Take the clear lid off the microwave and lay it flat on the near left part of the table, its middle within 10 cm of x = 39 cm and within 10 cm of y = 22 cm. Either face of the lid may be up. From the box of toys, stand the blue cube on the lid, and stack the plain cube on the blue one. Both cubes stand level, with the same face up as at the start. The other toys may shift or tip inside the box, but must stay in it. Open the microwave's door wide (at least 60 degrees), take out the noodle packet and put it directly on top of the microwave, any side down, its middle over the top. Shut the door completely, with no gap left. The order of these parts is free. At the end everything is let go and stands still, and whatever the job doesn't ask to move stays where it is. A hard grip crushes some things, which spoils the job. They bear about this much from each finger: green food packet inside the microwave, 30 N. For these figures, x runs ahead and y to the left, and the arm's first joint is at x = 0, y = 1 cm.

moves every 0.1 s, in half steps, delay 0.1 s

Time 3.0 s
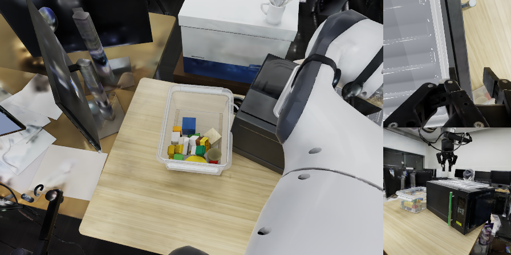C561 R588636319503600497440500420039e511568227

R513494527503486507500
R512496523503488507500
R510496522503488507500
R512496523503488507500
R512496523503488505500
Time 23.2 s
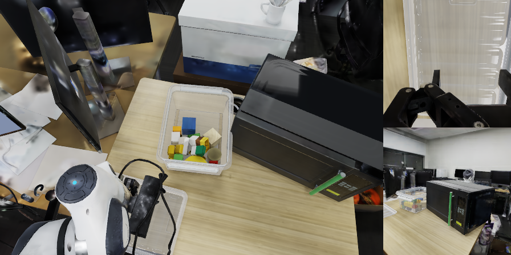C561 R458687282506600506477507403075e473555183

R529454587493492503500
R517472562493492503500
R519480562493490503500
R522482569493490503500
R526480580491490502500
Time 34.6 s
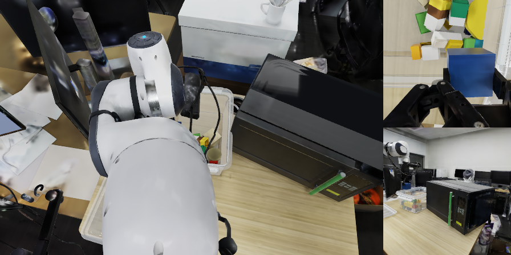C561 R484672335509599494494495400053e494565227

R475468412
R482472432
R483476428
R479480425
R475482416
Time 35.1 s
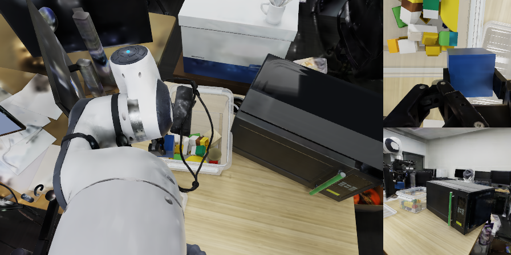C561 R479669322509599494493494400053e488559215

R482482434
R480482431506496499490
R477484427506496499490
R470486417506496499490
R475484436506496499490
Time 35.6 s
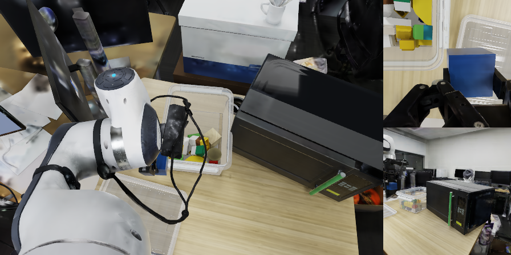C561 R474670308509599493493494400053e482556203

R475492436506496499490
R473502434506496499490
R469512427506496501490
R476506445506496501490
R480522456506496499490
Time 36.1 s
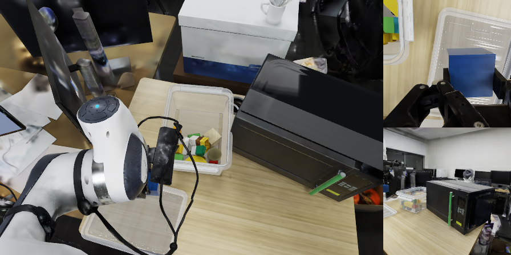C561 R470673294509599493493493400053e477555192

R482538466508496499490
R479558468506496501490
R482544478
R484550489
R483558503
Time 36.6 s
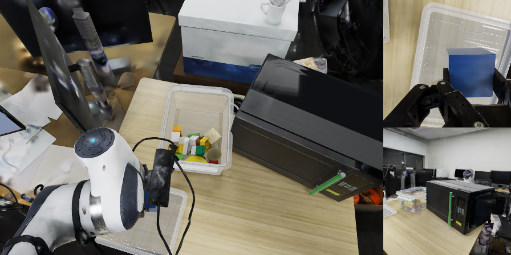C561 R468683285511599494495494400053e475555189

R480576507
R484562511
R487562514
R490556519
R492552521
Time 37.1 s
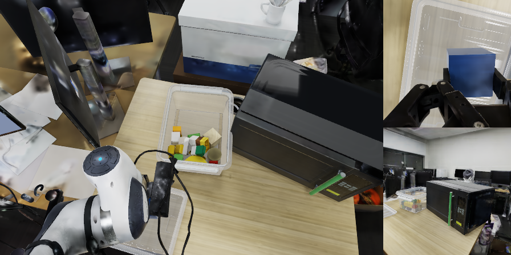C561 R467695282510599495495495400053e478555196

R490548519
R490540521
R490526521
R490520521
R490514521
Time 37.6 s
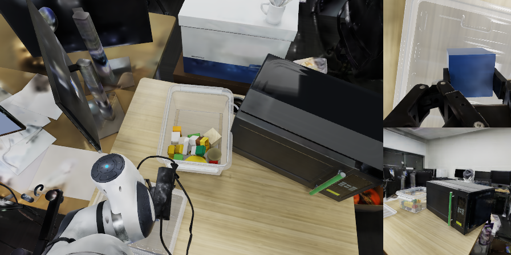C561 R467704282509599494495495400053e481556205

R490514521
R490514521
R492514521
R492514521
R494510521
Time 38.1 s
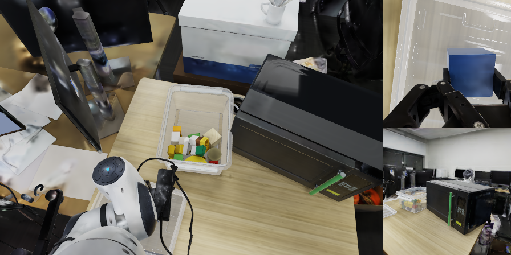C561 R467707282510599494495495400053e483557209

R494504521
R494500523
R496496524
R496494524
R496494524
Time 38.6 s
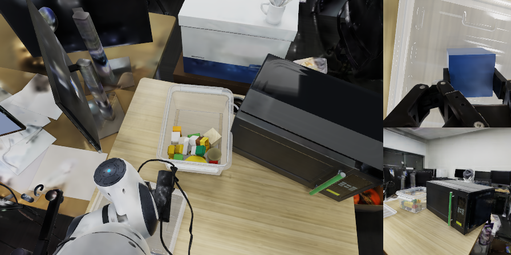C561 R466709282509599494495495400053e484558211

R496494522
R497496516
R498498510
hold
hold
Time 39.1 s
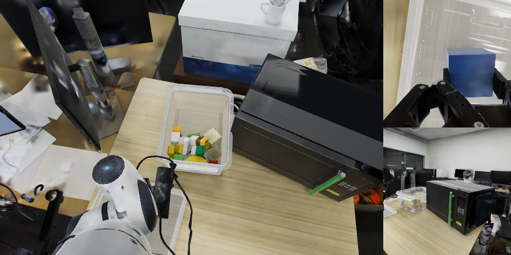C561 R466708285509599496495497400053e484558211

hold
hold
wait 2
R502508498
R504516499
R506524499
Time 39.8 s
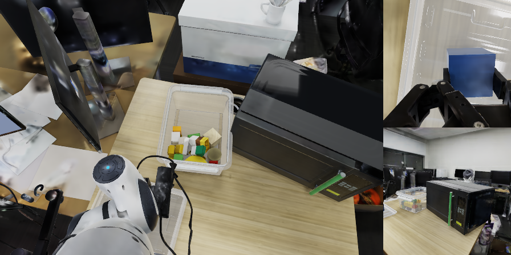C561 R466709285510599496495496400053e484558212

R504530501500502500490
R499524504
R495516505
R491508504501502504522
R491502504502500502522
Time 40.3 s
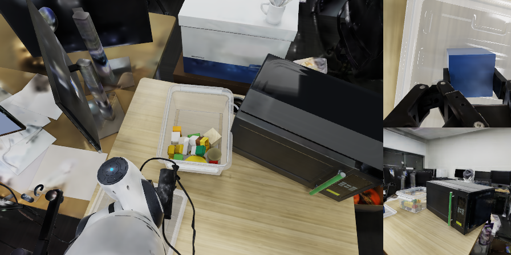C561 R468712284511599495494496400053e486559216

R492502501502500502522
R494502501502500502515
R494502499502500502505
R496502497
R499502496
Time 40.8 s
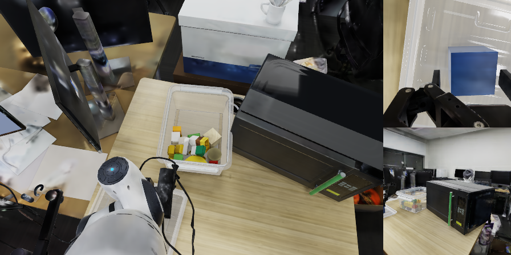C561 R467712285510599496494497400075e487560216

R499500496
R501500496
R501500496
R501500496
hold
R500474498
R500448500
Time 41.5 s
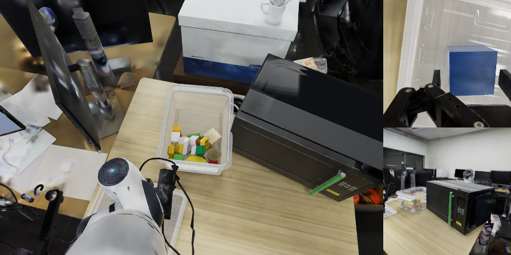C561 R467713285509600496494497400074e486559215

R506416503500506498493
R512394502503510494493
R521394508505522493495
R526402513507534493500
R530416516507542495500
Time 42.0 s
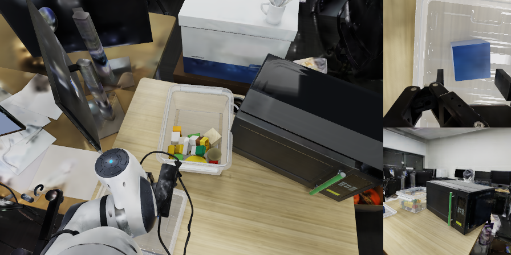C561 R467701288507600498483500401067e481556205

R529428518507548497500
R533432520505552497500
R533434522505554497500
R532434524504556499500
R530434526506556499500
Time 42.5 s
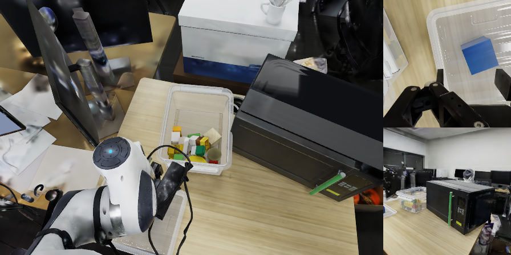C561 R471689292508600503454506411067e477555195

R530434526506556499500
R530434524506556499500
R532440526506556499500
R534444527504556499500
R535456531504556501500
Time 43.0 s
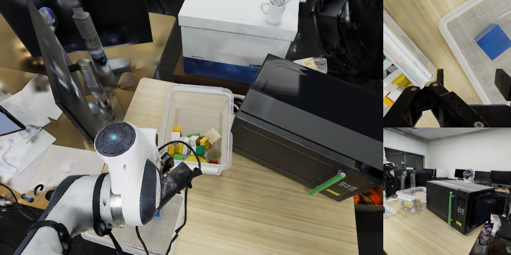C561 R476679299509599508426512434067e476555191

R536464535504556501500
R539478540504556501500
R541488544504556499500
R544500551504556499500
R544506557504554499500
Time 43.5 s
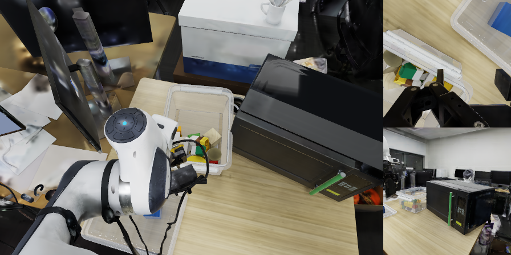C561 R483673306511599511407514466067e476555192

R545512565506554501500
R544512569506554501500
R544514571508554501500
R544512573508554501500
R544512573510554502500
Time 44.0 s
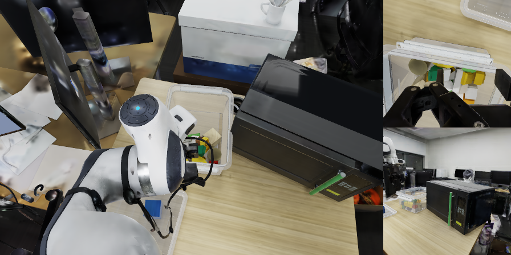C561 R492674315516598512401516502067e481556201

R544512571510554502500
R544512571510554502500
R546512571509554504500
R548512572508554503500
R552512571508556501500
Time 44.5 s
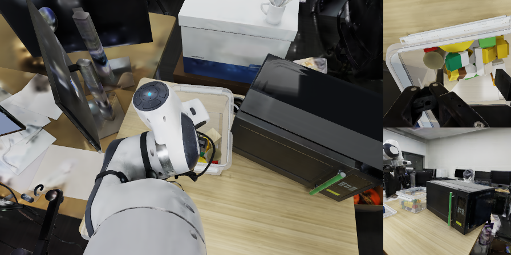C561 R499676326519597514408513537067e490558211

R555512567506556501500
R553512565506556501500
R555526567504554501500
R558540570504552499500
R546536551500536498500
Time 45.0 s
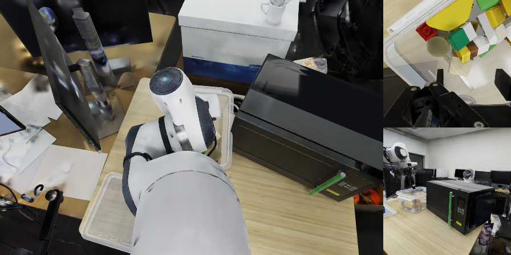C561 R508678337522596515426507567067e499562221

R542554546498524498500
R541562542496518497500
R536554535496514497500
R533556532496508497500
R531554530496506497500
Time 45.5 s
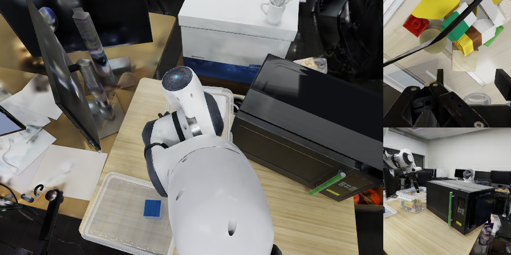C561 R513687344523596513437505577067e504569230

R529550528
R526546527e511534541
R522534522e506526532
R519528520
R517524517
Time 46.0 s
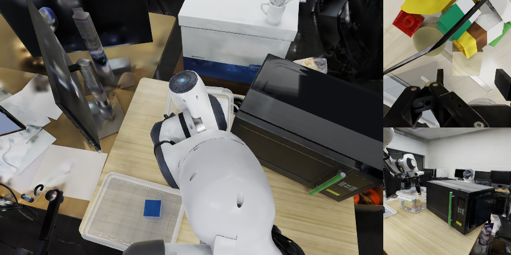C561 R516695347524597511438506578067e507574236

R517522517
R519524518
R519524516
R521526516
R519522516
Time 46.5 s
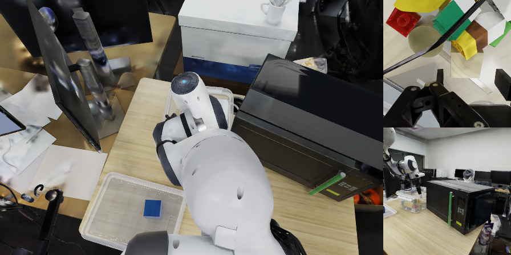C561 R517698348523597511438506578067e507576238

R518516513
R514512511
R514508511
R513506508
R515506509
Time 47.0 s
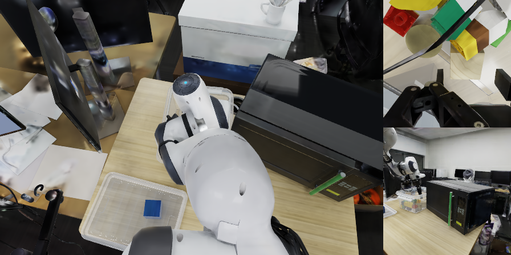C561 R517700349523597511438506578067e508577239

R511506506
R508506503
R504504501
hold
hold
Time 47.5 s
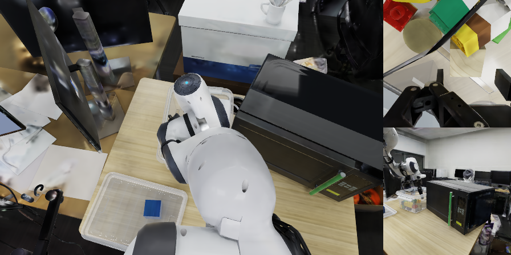C561 R519701350524596512438506578067e508578240

R501496496
R501496496
R501496496
R501498496
R499498496
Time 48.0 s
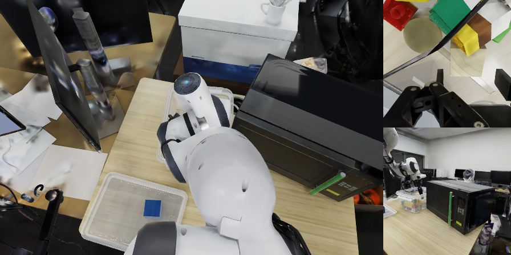C561 R519701350525596511438507578067e508578241

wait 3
R504516501500498498500
R508532503503498496500
R506534503
R503542505
R501544508
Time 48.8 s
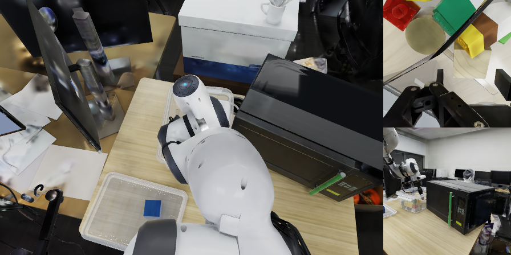C561 R520703349527596510438509578067e508579241

R500542510
R500536512506498501500
R497532514506498501500
R497528514506498503500
R497528516506498503500
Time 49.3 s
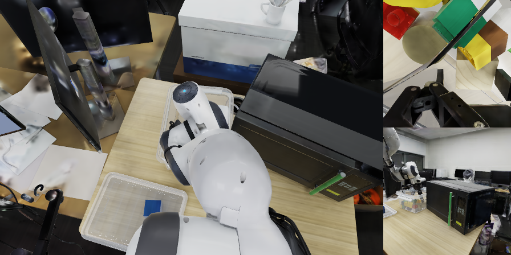C561 R521708349528595510438510578067e509581244

R498534512
R498538512
R497534514
R497524516
R497514516
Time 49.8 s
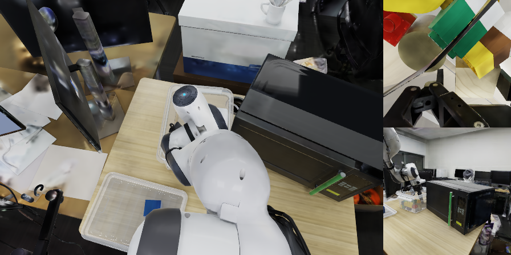C561 R520712349528595510438510578067e509583245

R497510516506498503500
R497508514
R500508512
R501508508
R499504504
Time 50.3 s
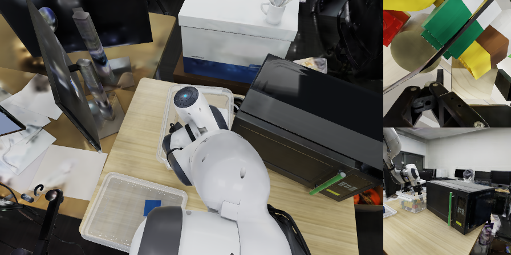C561 R520713350527596512438507578067e509584245

hold
hold
hold
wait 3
R500498498500500500460
R500498498500500500460
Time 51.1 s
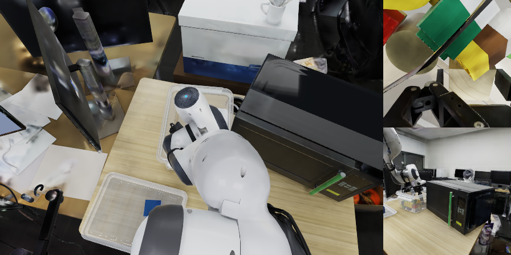C561 R520713351526596513438507578065e510584246

R500498498500500500460
R500498498500500500460
R500500498500500500460
R500500498500500500460
R500500498500500500460
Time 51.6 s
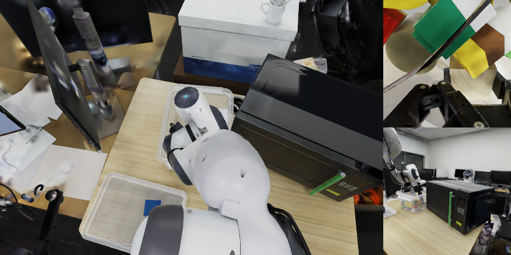C561 R520713351526596513438507578052e510584246

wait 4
R500494512
R499488528
R498468534
R497450538
R495418526
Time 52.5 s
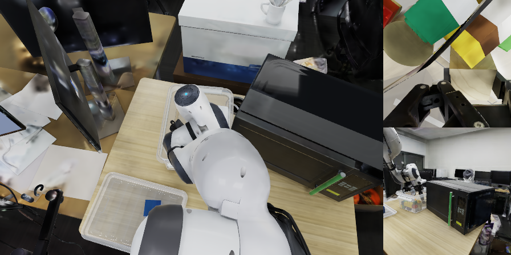C561 R521711354527595515438505578052e509584246

R492390513494500501490
R485368491494496501490
R480356474493494503490
R463368436491484502490
R445384402491474502490
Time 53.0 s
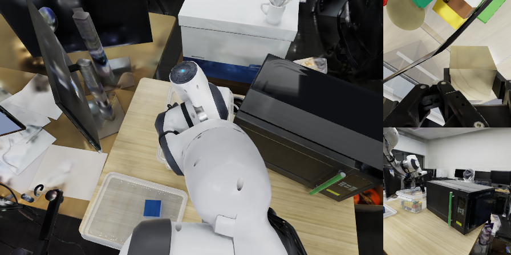C561 R519691358527595516437505577052e507578240

R440414385492472501490
R440434381492472501490
R444446386494472501490
R461462414496480501490
R464462418498480500490
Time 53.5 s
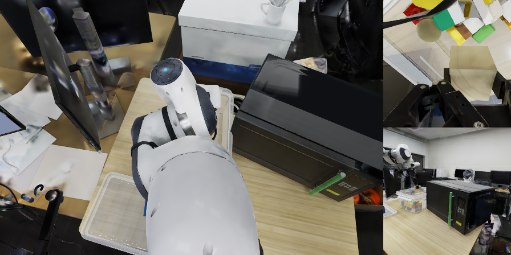C561 R508677344524595518426507567052e499565225

R460462419498478502490
R453458414500474502490
R464464430500480500490
R463466424500478498490
R458470421500476498490
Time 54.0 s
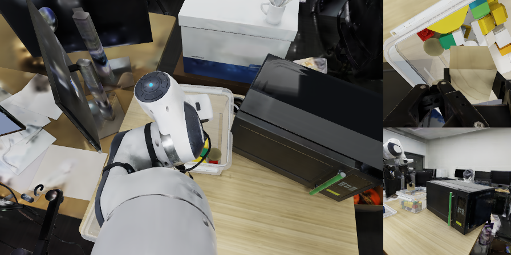C561 R501671332522596520419507558052e490558212

R451472414500472500490
R462474428500478498490
R459478425500478498490
R453482422502476498490
R446486417502472498490
